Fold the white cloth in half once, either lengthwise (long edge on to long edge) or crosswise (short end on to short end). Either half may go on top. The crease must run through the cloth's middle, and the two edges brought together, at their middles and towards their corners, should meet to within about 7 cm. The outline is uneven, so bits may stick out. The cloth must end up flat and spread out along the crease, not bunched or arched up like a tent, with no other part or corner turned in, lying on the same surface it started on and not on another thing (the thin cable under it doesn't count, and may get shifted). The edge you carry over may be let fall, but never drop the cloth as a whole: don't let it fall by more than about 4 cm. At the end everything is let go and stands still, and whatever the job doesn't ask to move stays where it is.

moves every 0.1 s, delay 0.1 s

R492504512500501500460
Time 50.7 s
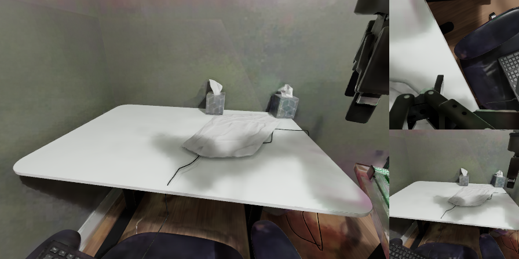C525 R556521311510599511442515420089e665430281

R484508524499501501460
R483508526499501501460
R480511535499501500470
R476512539499501500479
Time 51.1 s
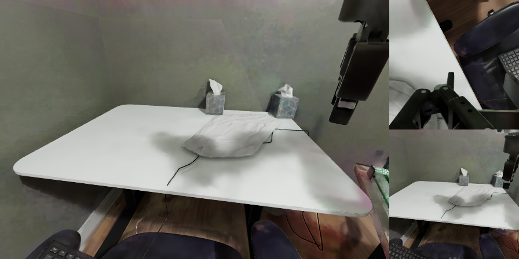C525 R553523315509599510440513421060e662428282

R472512543499501501490
R476508535
R476510536
R474511537500500500500
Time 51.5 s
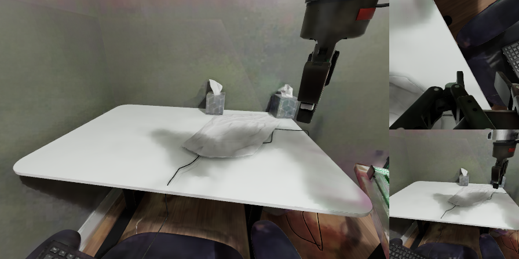C525 R548527324508599508438511422045e652424285

R471513541
R476510535
R475513536499500500500
R474514538
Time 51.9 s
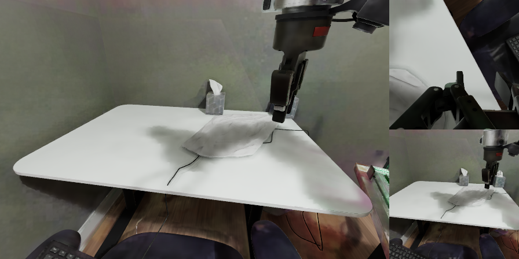C525 R542531333507599508437511423045e643421290

R472516542499500501500
R477513535
R476515536499500501500
R474516538
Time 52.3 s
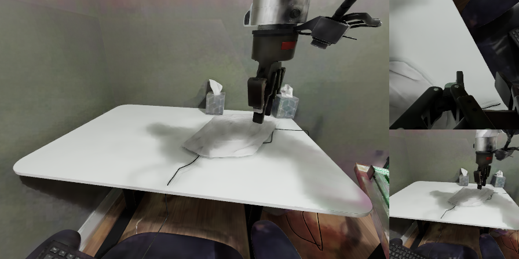C525 R536536342507600506436509424045e633420296

R472518542500500501500
R477515535
R476517536499500501500
R475519538
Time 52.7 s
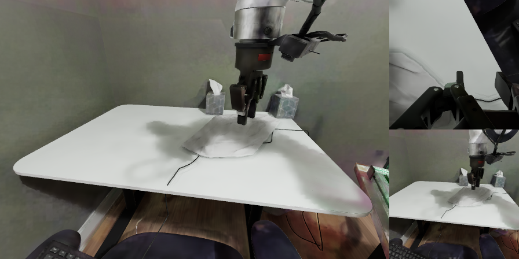C525 R531541351506600505434507425045e624420303

R473521542500500501500
R477517535
R476519536500500501500
R475520537
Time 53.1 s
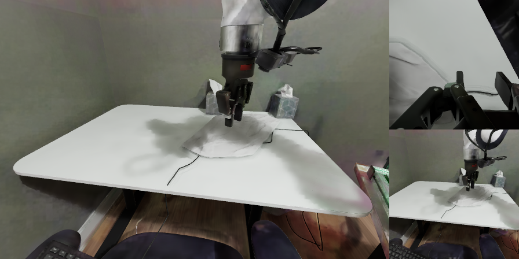C525 R525547360505600504433506426045e615422311

R473522541500500502500
R478518535
R477520536
R476522538500499501500
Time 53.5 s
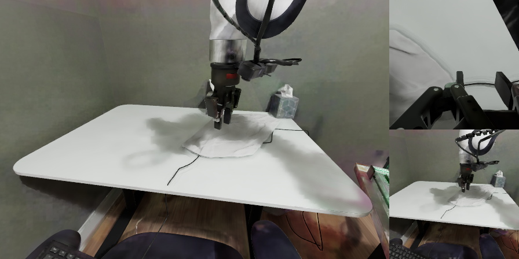C525 R519553368503600503432504427045e608425319

R474524541500499501500
R478520534
R478523535500499501500
R477525536
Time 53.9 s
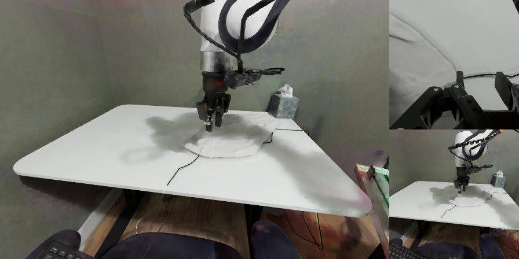C525 R514559376503600501431503428045e600430326

R475527539500500501500
R479522533
R479525534
R478527535
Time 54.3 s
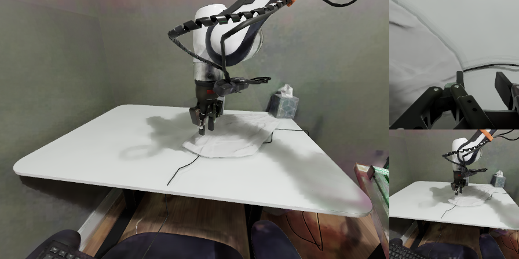C525 R509566384502600500430502429045e594436333

R477529537501499502500
R480525532
R482524530
R484520527
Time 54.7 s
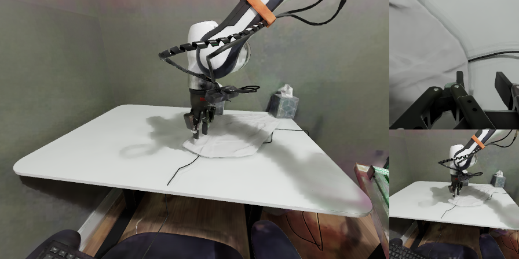C525 R504574391501600500429501429045e588443339

R485517524
R486514522501499501500
R488512520
R490509518
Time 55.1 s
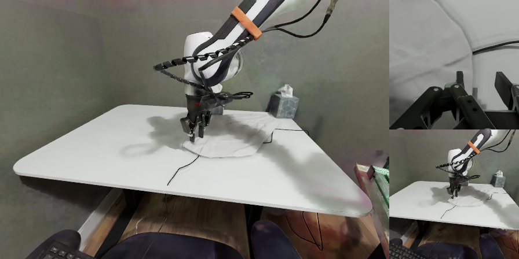C525 R501580396501600499429500430045e585448343

R492508517
R493507515
R494506515
R494506514
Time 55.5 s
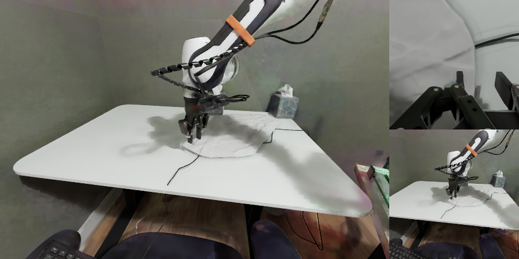C525 R499582398500600499429500430045e583452344

R496504513
R497502511
R498500509
R499499508
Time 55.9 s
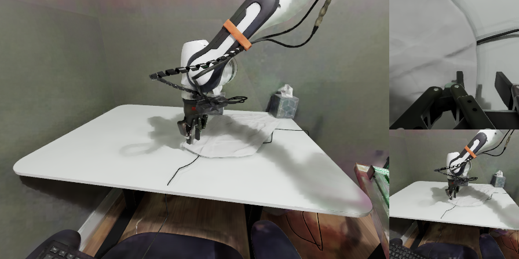C525 R498584400500600499429499430045e582454346

R499499508
R500499507
R501500504
R501500502
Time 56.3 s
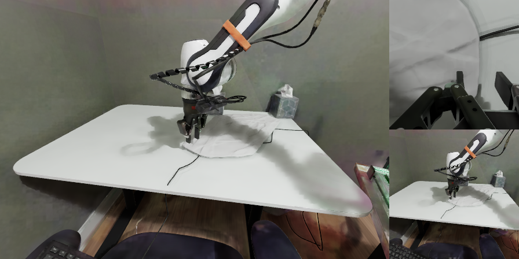C525 R498584402500600500429500429045e582454346

hold
hold
hold
hold
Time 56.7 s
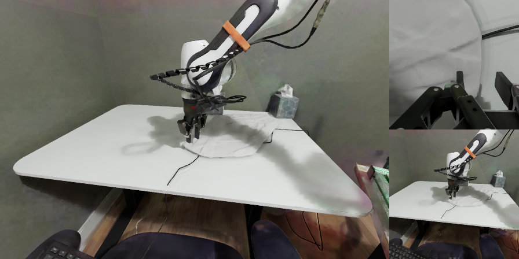C525 R498584402500600500430500429045e582454346

hold
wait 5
R500502497
R501504495
R502505494
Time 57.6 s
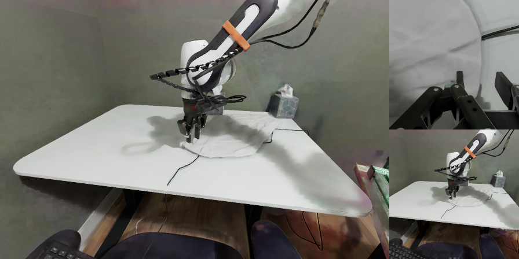C525 R498584402500600500430500429045e582454346

R503507493
R504508492500501500500
R504508493
R504508493
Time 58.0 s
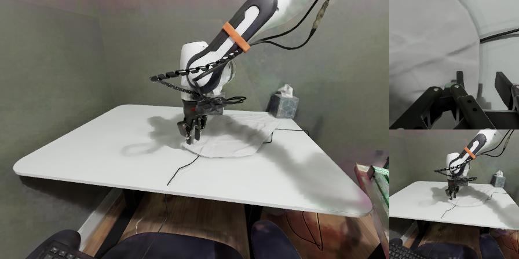C525 R498585400501600499430500429045e582455346

R503509493
R502508494
R501510495501502502500
R501511495501502502500
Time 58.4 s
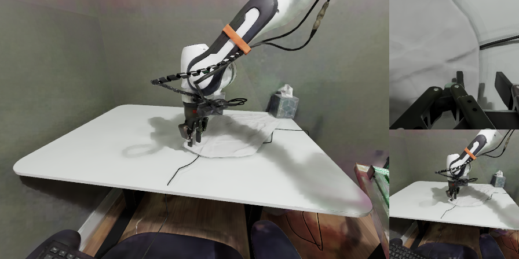C525 R500587399502600498430500428045e581455346

R500510496501503502500
R500511497501503502500
R499511498502503502500
R499510498502503502500
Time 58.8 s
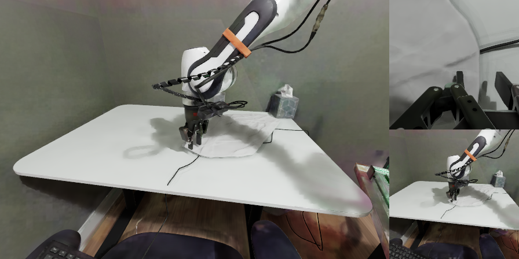C525 R500589398502600498430500428045e581456347

R499511499502503502500
R499511499502502502500
R499511499502502502500
R499511500502502502500
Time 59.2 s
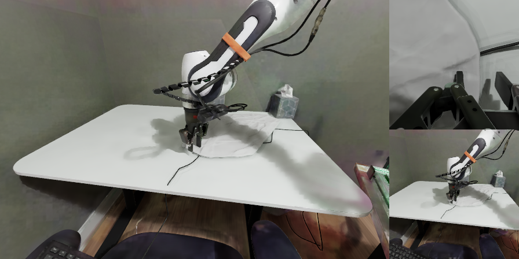C525 R500592398502600498430500428045e580457347

R499512500502502502500
R499511500502502502500
R499511501502502501500
R499512501502502501500
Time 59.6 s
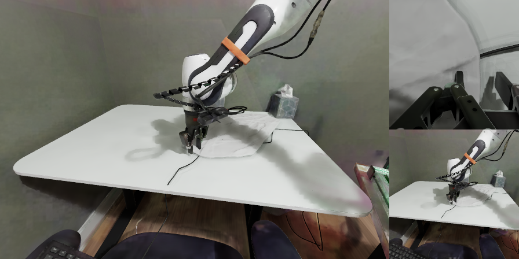C525 R500594398501600498430499428045e580458348

R499512501502502501500
R499514502502502501500
R499516502502502501500
R499517502502502501500
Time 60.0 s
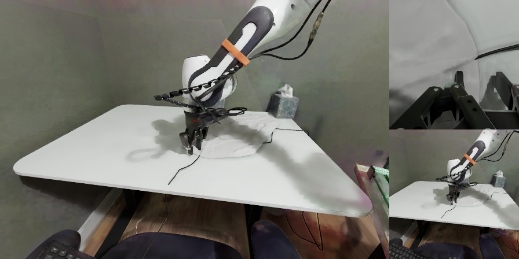C525 R500595398501600498430499428045e580458348

R500500500500500500500
R500500500
hold
hold
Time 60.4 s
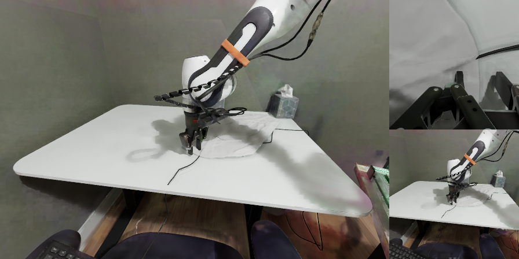C525 R500595398501600498430499428045e580459348

R501501499500500500460
R501501499500500500460
R501501499500500500460
R501501499500500500469
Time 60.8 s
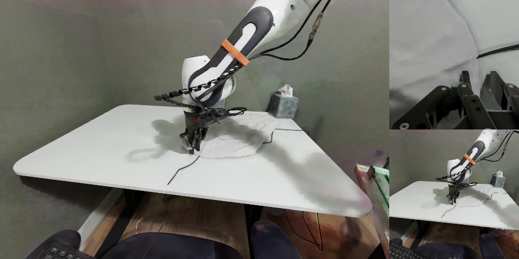C525 R500595398501600498430499428027e580459348

R501501499500500500479
R501501499500500500489
R501501499500500500492
R501500500500500500492
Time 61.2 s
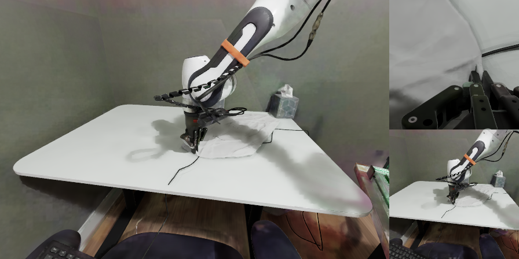C525 R500595398501600498430499428009e580459348

R500500500500500500492
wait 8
R500485500
R501470501
R502448503500501500492
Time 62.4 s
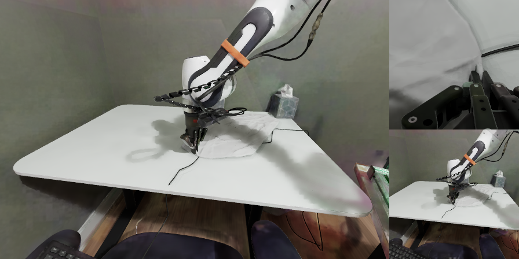C525 R500594398501600498430500428009e580458348

R505429504500502499492
R509416506499502499492
R514412508498501498492
R519413513497500498492
